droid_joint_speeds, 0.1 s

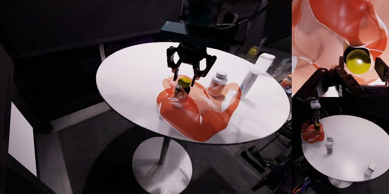R joints 15 21 6 -122 1 142 84, 539 198 111, 0 0 -100, 89 45 0, 55. Camera 282 521 350, 64 -44 -63, -54 -84 4

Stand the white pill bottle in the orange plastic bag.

[-0.01, -0.06, 0.00, -0.03, 0.01, -0.03, -0.01, 0.37]
